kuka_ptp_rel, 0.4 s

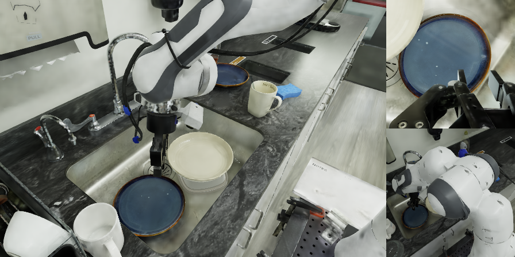R joints 5 20 4 -122 23 132 -42, 525 139 29, -16 29 -94, -51 80 33, 35. Camera 205 449 542, 44 -63 -64, -80 -60 5

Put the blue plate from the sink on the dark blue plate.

PTP_REL {A1 -0.86, A2 8.29, A3 -0.94, A4 7.79, A5 -2.87, A6 0.20, A7 -2.81}
